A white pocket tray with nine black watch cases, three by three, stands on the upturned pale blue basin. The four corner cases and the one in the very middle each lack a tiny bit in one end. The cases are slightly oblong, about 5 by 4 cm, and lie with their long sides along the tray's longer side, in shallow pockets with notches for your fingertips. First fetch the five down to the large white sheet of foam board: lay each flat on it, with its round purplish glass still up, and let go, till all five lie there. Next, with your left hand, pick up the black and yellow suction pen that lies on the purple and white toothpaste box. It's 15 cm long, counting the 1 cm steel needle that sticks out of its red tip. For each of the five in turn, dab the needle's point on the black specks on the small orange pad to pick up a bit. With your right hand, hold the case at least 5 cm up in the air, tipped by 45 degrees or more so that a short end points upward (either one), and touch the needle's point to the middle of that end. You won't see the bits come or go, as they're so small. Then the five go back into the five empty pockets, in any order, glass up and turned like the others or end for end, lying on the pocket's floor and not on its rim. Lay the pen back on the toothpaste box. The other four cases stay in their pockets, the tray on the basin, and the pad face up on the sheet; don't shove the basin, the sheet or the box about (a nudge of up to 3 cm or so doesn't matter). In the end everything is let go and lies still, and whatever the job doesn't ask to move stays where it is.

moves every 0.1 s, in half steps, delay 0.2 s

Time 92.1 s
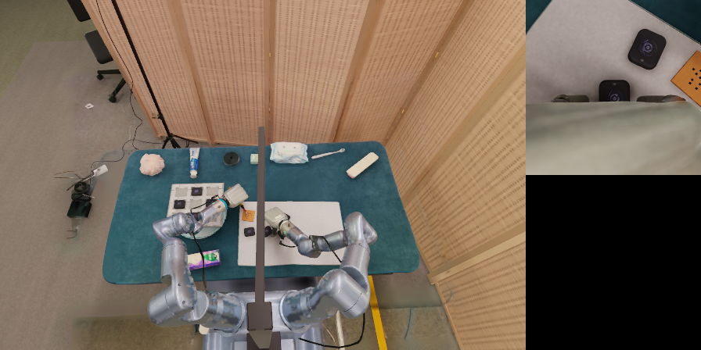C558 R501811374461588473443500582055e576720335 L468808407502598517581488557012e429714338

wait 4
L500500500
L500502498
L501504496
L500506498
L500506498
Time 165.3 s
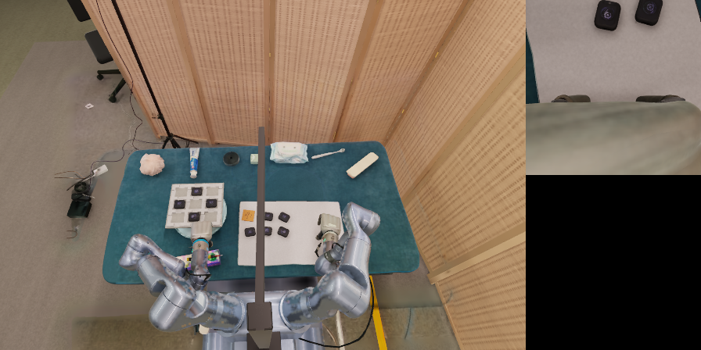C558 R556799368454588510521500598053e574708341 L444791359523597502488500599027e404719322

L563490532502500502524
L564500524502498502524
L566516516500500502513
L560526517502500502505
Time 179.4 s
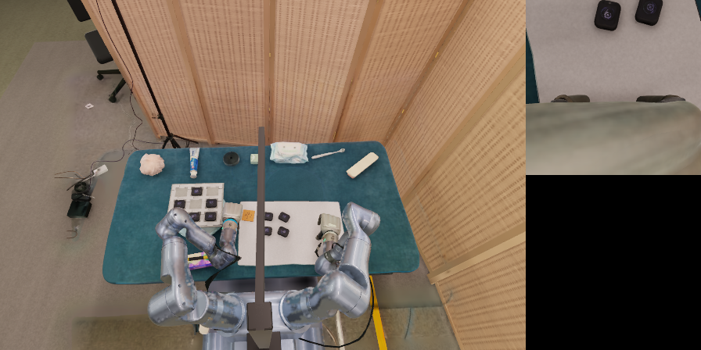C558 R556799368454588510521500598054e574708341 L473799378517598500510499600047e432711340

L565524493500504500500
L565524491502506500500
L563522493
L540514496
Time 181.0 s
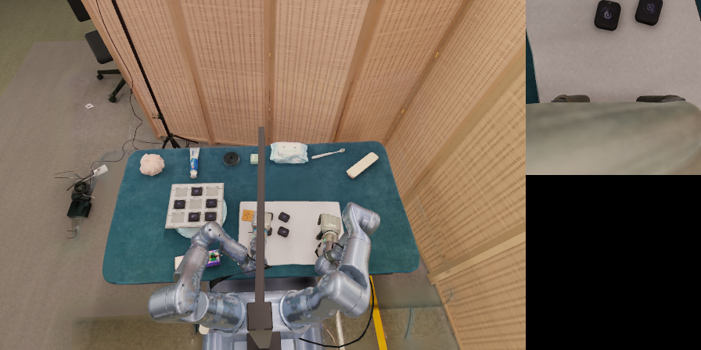C558 R556799368454588510521500598054e574708341 L500812374518598498516499599048e455724335

hold
hold
hold
hold
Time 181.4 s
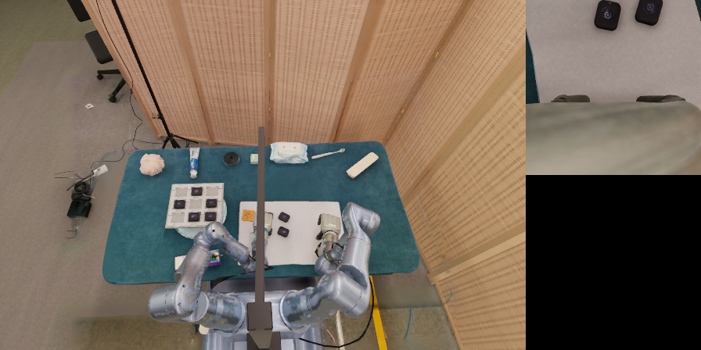C558 R556799368454588510521500598054e574708341 L501813374517599498516499599048e457724334

L500506502
L500512502
L500512500500502500500
L498512500
L498514500
L500512500
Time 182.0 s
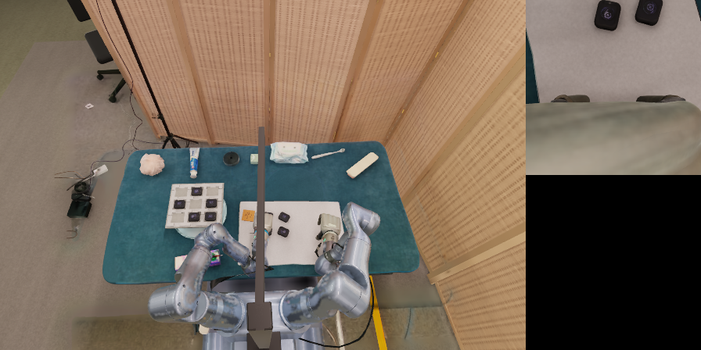C558 R556799368454588510521500598054e574708341 L501815375517599498517499599048e457725334

L500508500500500500488e512496501
L498504502500500500488e512494501
L500502502
L500502502
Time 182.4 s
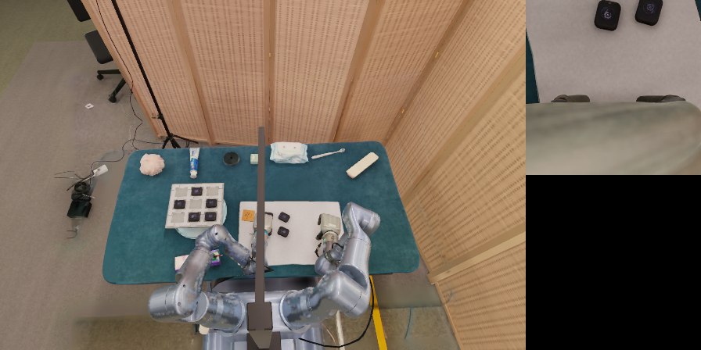C558 R556799368454588510521500598054e574708341 L501817374517599498517499598044e458725333

hold
hold
hold
hold
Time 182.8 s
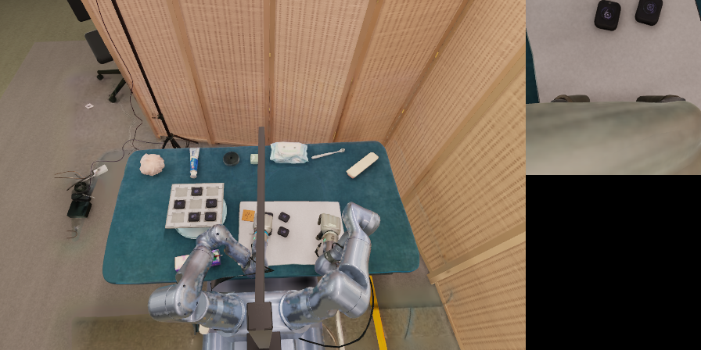C558 R556799368454588510521500598054e574708341 L501817374517599498517499599043e459725333

hold
L500502502
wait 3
L502508498
L500508498
L500500500500500498482
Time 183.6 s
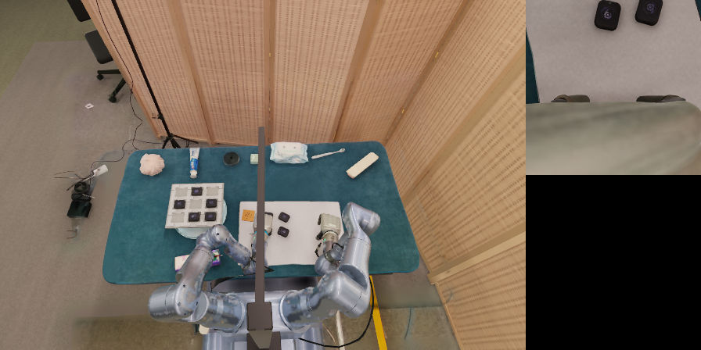C558 R556799368454588510521500598054e574708341 L501817375517599499517498599043e459725333

L500494500498500498482
L500496500498500500487
L498498500500500500488
L500498500500500500488
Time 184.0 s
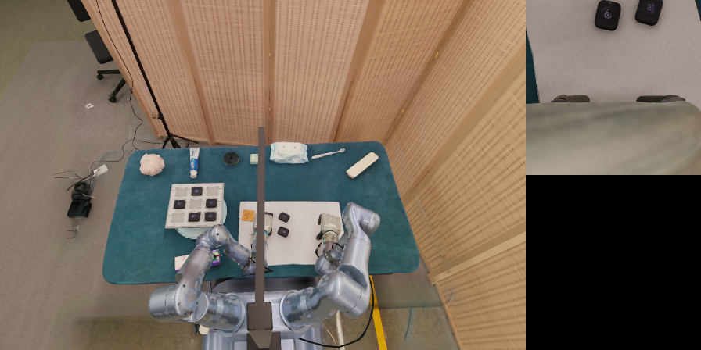C558 R556799368454588510521500598054e574708341 L500817375518598498517499599040e459725333

hold
L500502500
L500506500
L502508500
L500500500
hold
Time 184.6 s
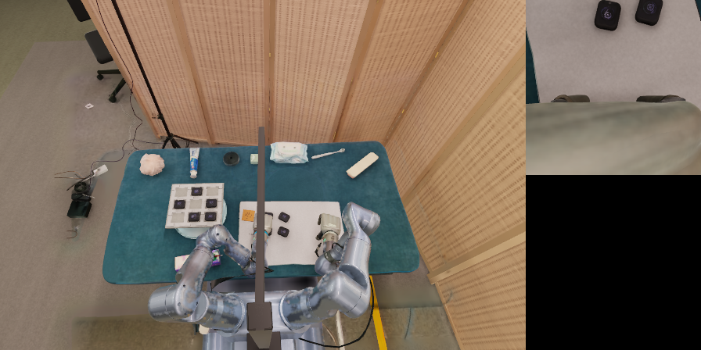C558 R556799368454588510521500598054e574708341 L501817375517598499517498599040e459725333

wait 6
L500492500
L500486500
L498478500
L498472502
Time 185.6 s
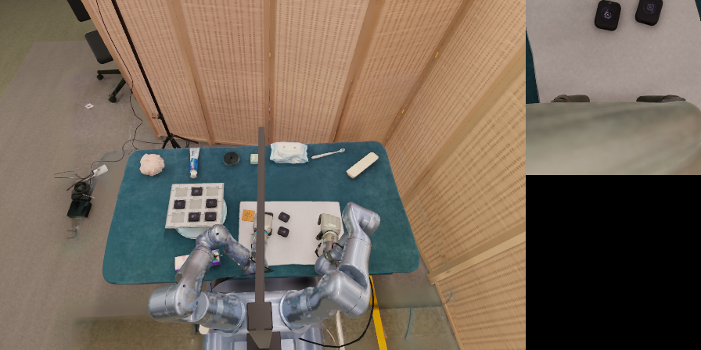C558 R556799368454588510521500598054e574708341 L501816374518598498517499599040e458724334

L491466502
L487462503
L474458505
L464456505502496500490e479460520
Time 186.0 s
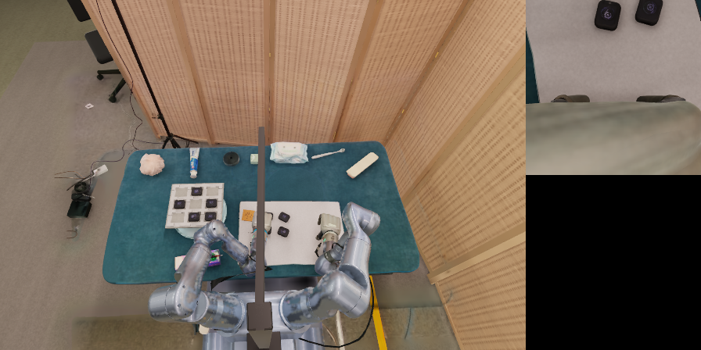C558 R556799368454588510521500598054e574708341 L499810374518598498517499598040e456720336

L450458506e471460520
L444462504
L439464508500496500490
L439464508
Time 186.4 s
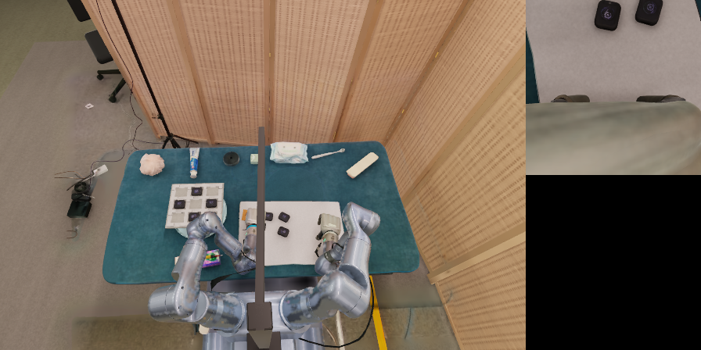C558 R556799368454588510521500598054e574708341 L490802375518598499516498599040e450713340

L439464508
L437466507502496500490
L435468507
L436470505500496502490
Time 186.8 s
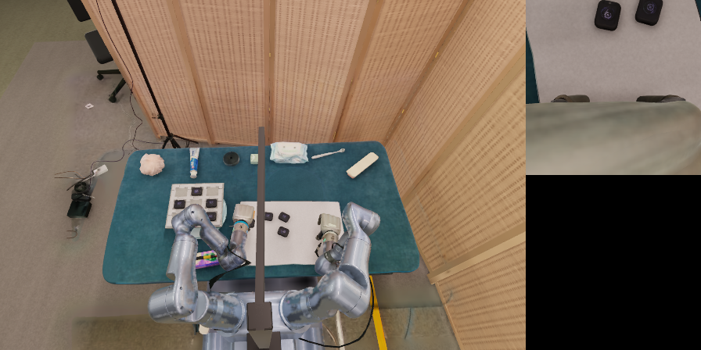C558 R556799368454588510521500598054e574708341 L478795376518598499513498599040e440705342

L436474505
L436478505500496500490
L432482504
L432484504
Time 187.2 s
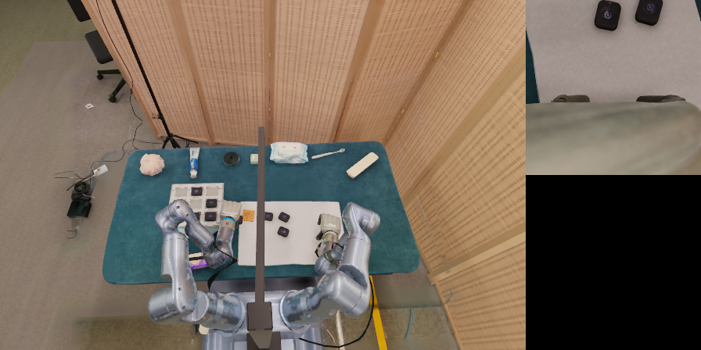C558 R556799368454588510521500598054e574708341 L465789377518598500511498599040e430698342

L432484504500498500490
L432484504500496500490
L432486504
L432488504500496500490
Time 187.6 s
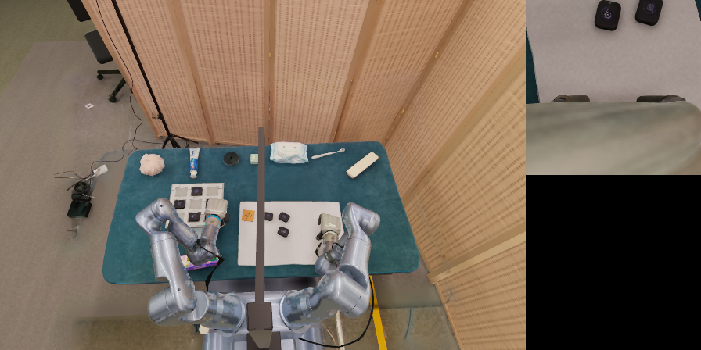C558 R556799368454588510521500598054e574708341 L452786378518598501509498600040e419692339

L430492502
L432494502500498502490
L430498503500496502490
L429498505e455482464
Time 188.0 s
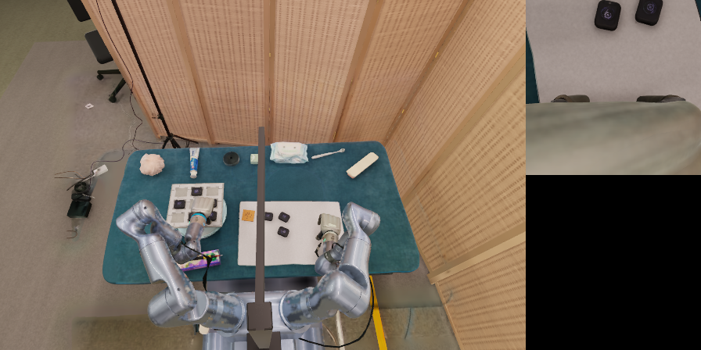C558 R556799368454588510521500598054e574708341 L438784378518598501507498600040e410686333

L428502503e455486464
L430504503500496500490
L428504503
L428504503500496502490
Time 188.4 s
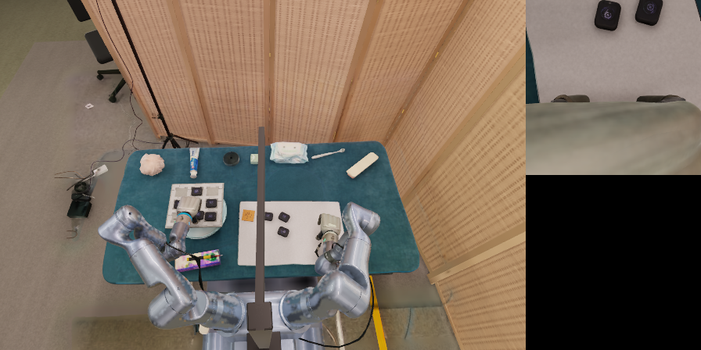C558 R556799368454588510521500598054e574708341 L424784379518598501505498600040e402683327

L432506504
L442506502
L455506501
L463508500500498502490
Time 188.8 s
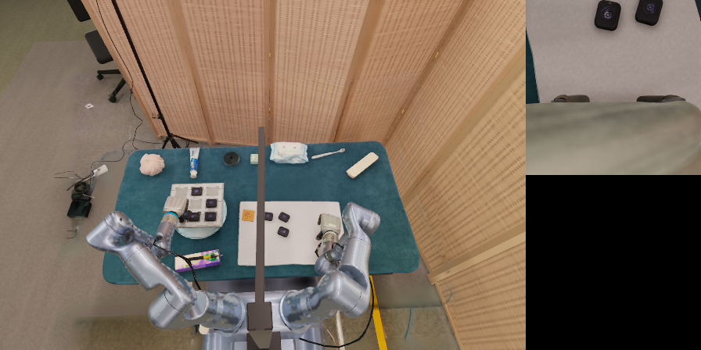C558 R556799368454588510521500598054e574708341 L412786380518598501503498600040e398682323

L471510502
L475510501
L482510500
L486506499
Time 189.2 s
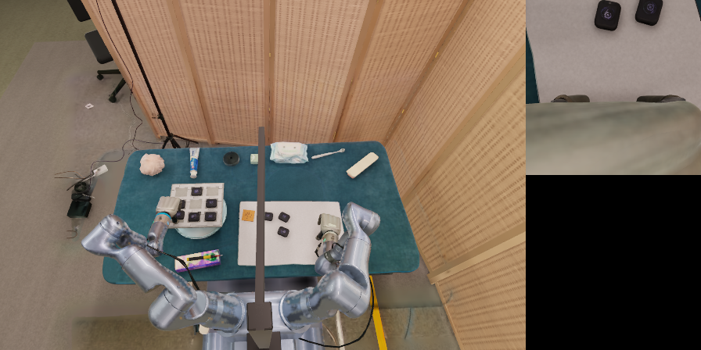C558 R556799368454588510521500598054e574708341 L405787381517598502502498600040e396682321

L492508498
L494512499
L496516499
L496514501
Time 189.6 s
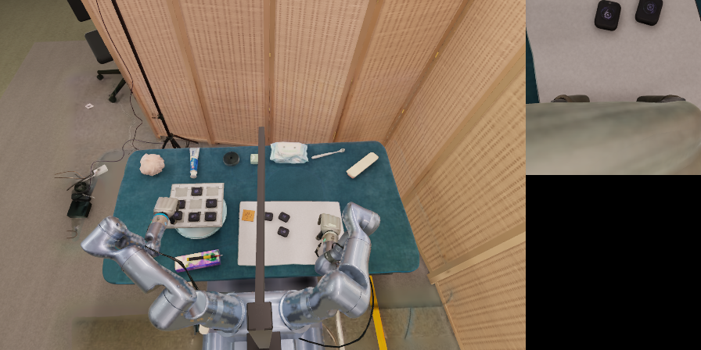C558 R556799368454588510521500598054e574708341 L404789381517598501503498600040e395684320

L498508500
hold
hold
hold
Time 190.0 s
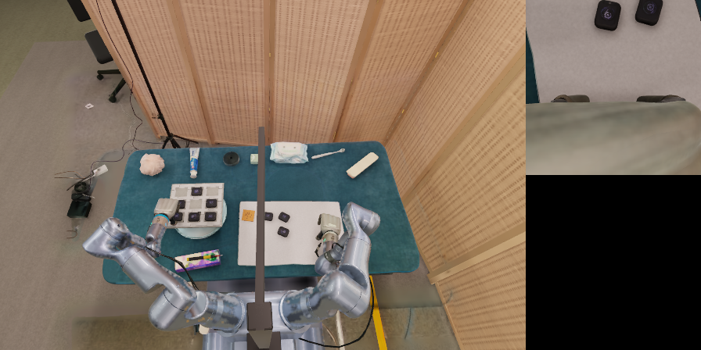C558 R556799368454588510521500598054e574708341 L403791381517598501502498600040e395686320

L498504502500498500490
L497510503
L497512505
L500512502
L500514500
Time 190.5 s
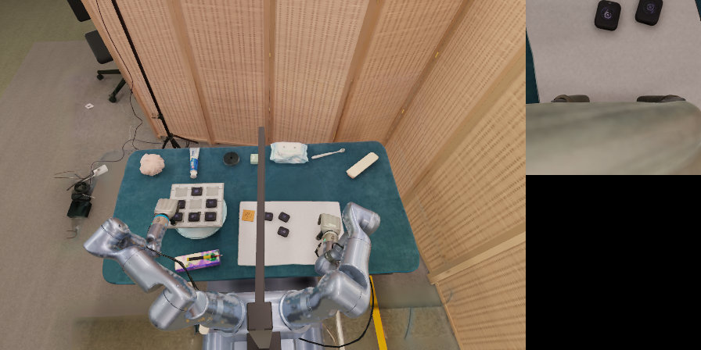C558 R556799368454588510521500598054e574708341 L403792381517599502502498600040e395687321

L500510500
L500504502
L500504502
hold
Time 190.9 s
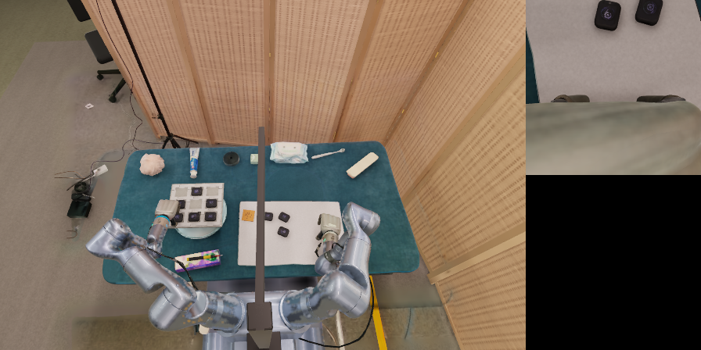C558 R556799368454588510521500598054e574708341 L403794381517599501502499600040e395689321

hold
hold
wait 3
L500500500500500500514
L500498500500500500505
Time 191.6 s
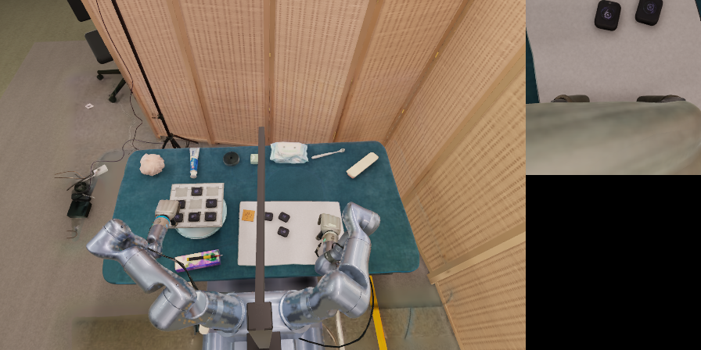C558 R556799368454588510521500598054e574708341 L403795381517599501502498600040e395689321

L500498500500500500514
L500498500500500500513
L500498500500500500508
hold
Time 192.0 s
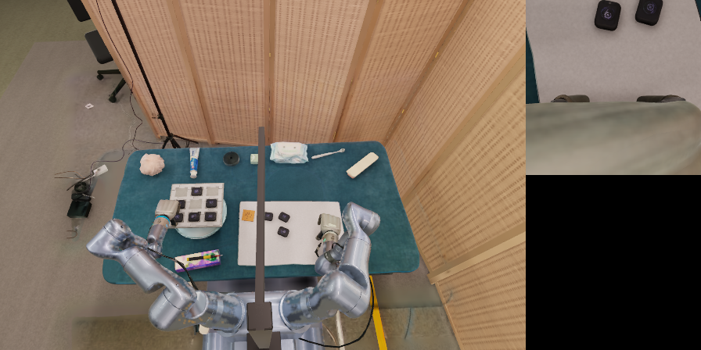C558 R556799368454588510521500598055e574708341 L403795381517599502502498600046e395689321

hold
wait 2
L500492500
L500484500
L502474502
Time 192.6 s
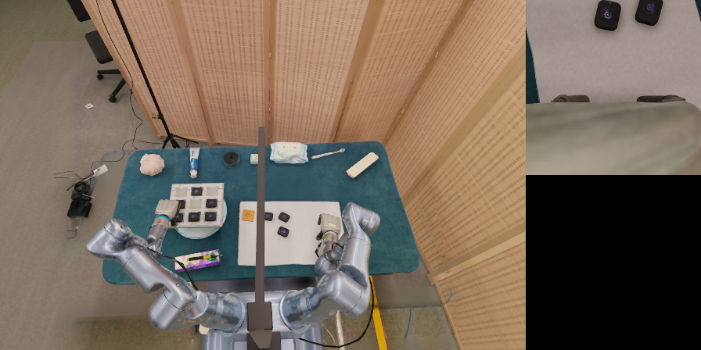C558 R556799368454588510521500598055e574708341 L403794381517599501502498600047e395688321

L504468501
L520464500500502500500
L535464499500504500500
L555474499502506500500
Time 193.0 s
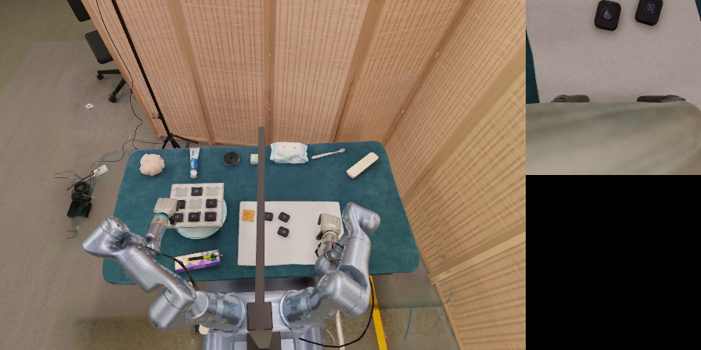C558 R556799368454588510521500598055e574708341 L404788380517599501502499600047e396683321

L564484499502508500500
L572496497500508498500
L570498498500506498500
L572500497500506498500
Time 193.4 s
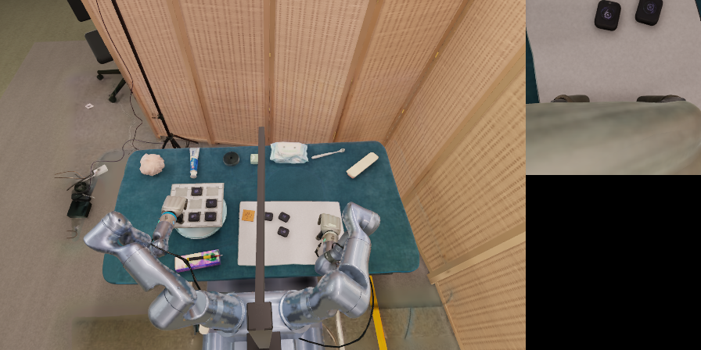C558 R556799368454588510521500598055e574708341 L416785380516599500507498600047e399681324

L572500497500508498500
L572500497500508498500
L570500497500508500500
L570502497500508500500
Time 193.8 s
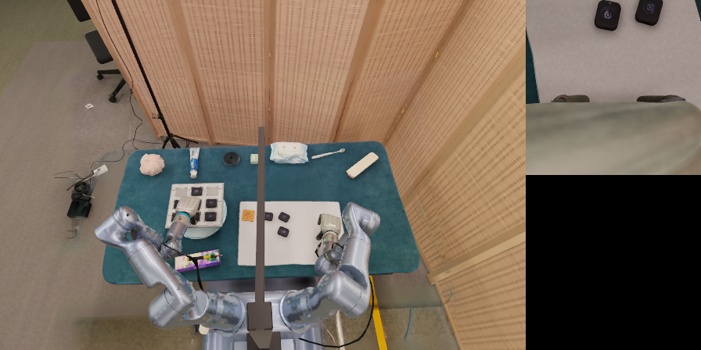C558 R556799368454588510521500598055e574708341 L430785379517599499512498599047e404683329

L572506497500508498500
L570508497500508498500
L571510495500508500500
L571512495500506500500
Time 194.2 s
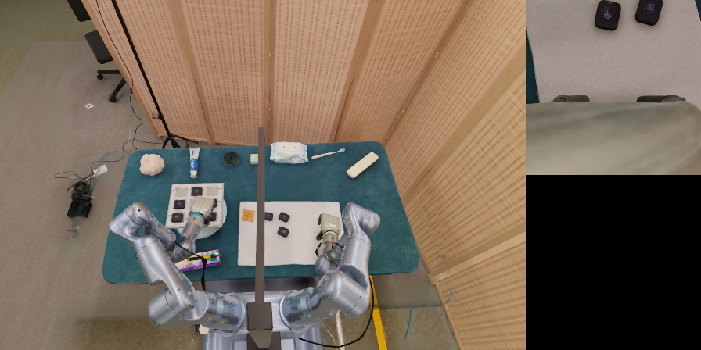C558 R556799368454588510521500598055e574708341 L444786378517599498518498598047e410688334

L571514495500506498500
L568516496500508498500
L567514500500508500500
L568514498500508500500
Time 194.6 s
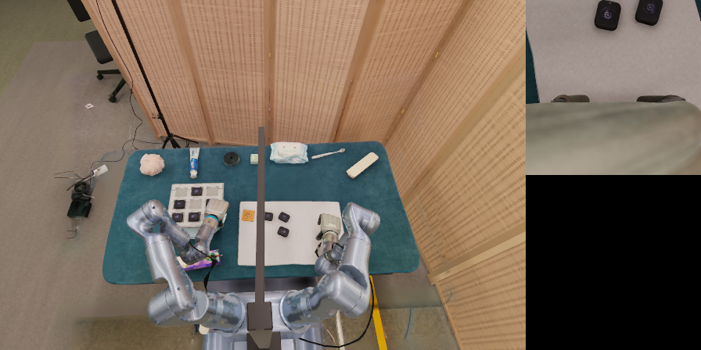C558 R556799368454588510521500598055e574708341 L458789377517598497523499597047e419693338

L568514498500508500500
L566516498500506500500
L568516498502506500500
L568518496502508500500
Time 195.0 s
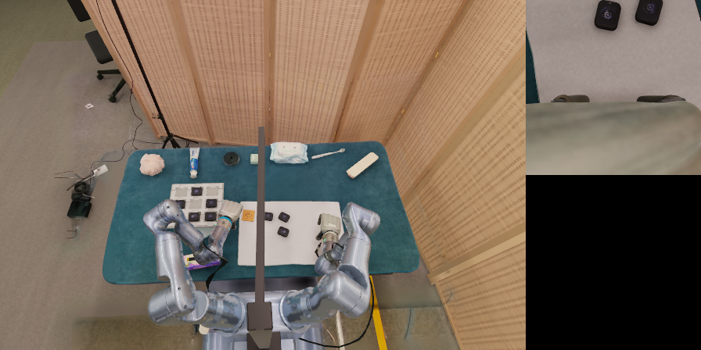C558 R556799368454588510521500598055e574708341 L472792376517598496528499596047e428698341

L568520496500508498500
L566522498500508500500
L566522496500508500500
L566524496500506500500
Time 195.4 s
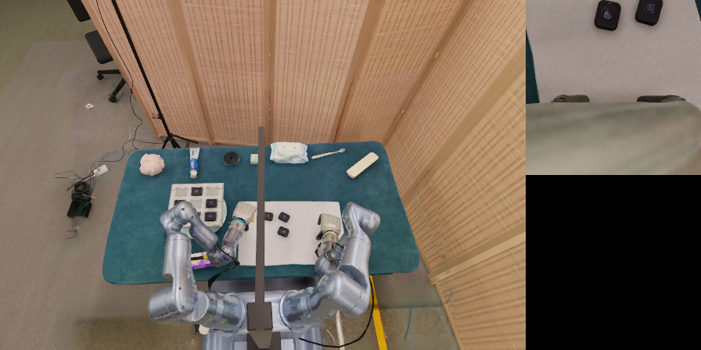C558 R556799368454588510521500598055e574708341 L485796376516599496533499594047e438704342

L564526495500506500500
L567526494500508500500e537532491
L566524496500508500500e537530489
L566524496498508498500
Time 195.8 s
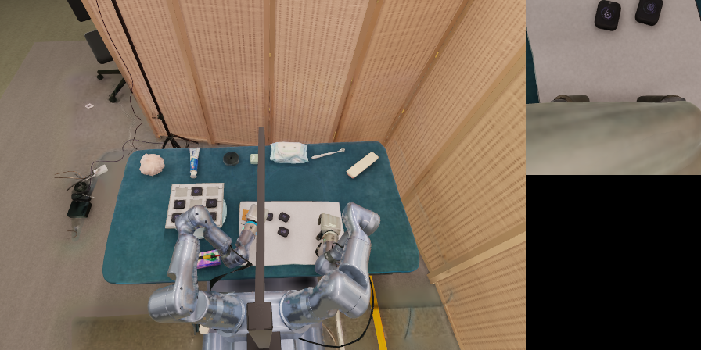C558 R556799368454588510521500598055e574708341 L498801375516599495538499592047e447709341

L562524495500508500500
L538516496
L534514495500504500500
L533516501
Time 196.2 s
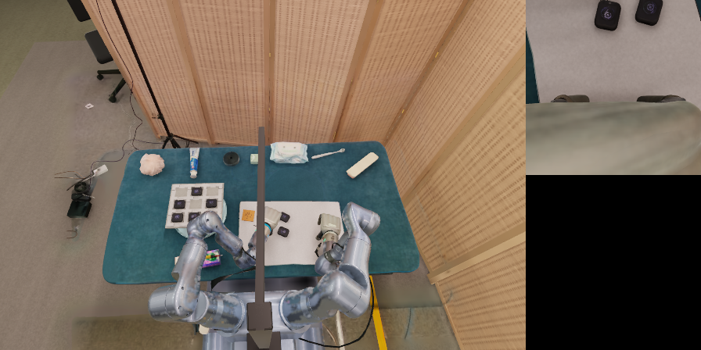C558 R556799368454588510521500598055e574708341 L510805373516598493543499590047e454714339

L536516495500504498500
L525512497
L518512500
L515514499500502500500
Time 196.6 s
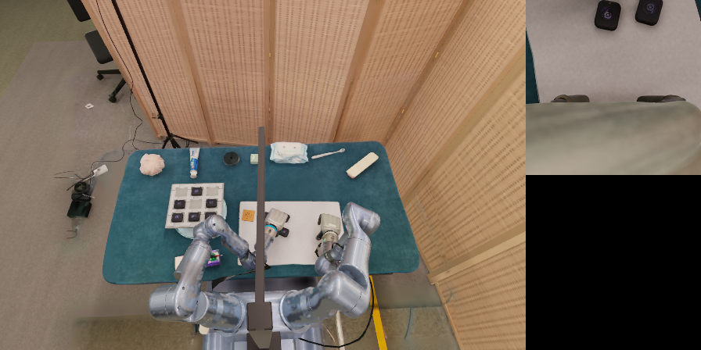C558 R556799368454588510521500598055e574708341 L516808373516598494545498589048e458717337

L513514499
L510512500e517500496
L510512500e517500496
L508512500
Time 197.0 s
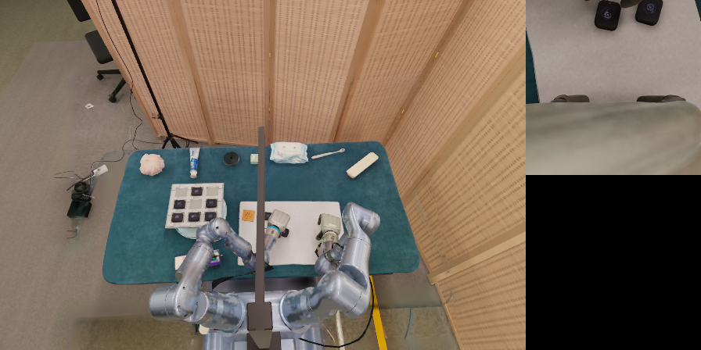C558 R556799368454588510521500598055e574708341 L518811373517598493545498589048e460719336

L509510498500502500500
L504506499
hold
hold
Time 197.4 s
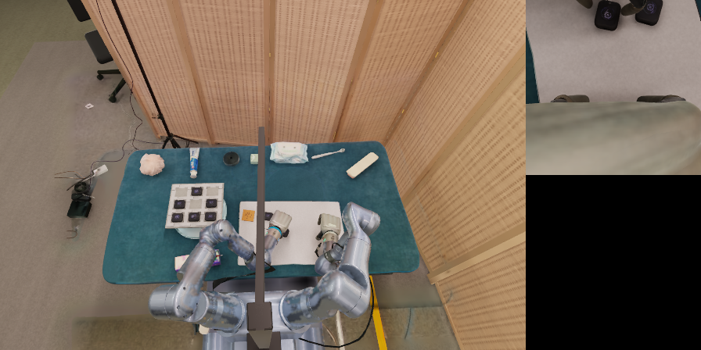C558 R556799368454588510521500598055e574708341 L520813373516598493546499589048e462719335

hold
L500506500
L500512500
L500512500
L500512502
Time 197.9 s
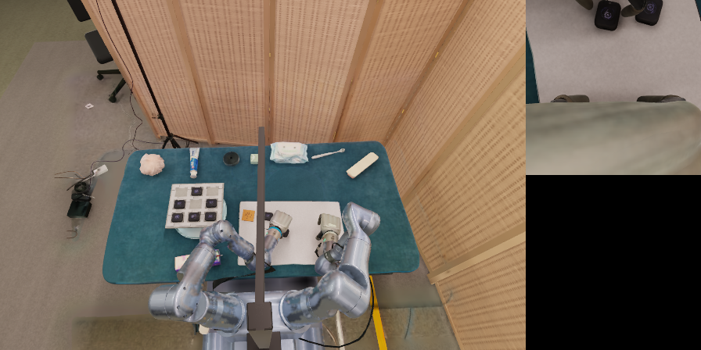C558 R556799368454588510521500598055e574708341 L520814373516598493546498589048e463720335

L500514502
L498512500
L498508500500500500489
L498506502500500500489e511496498
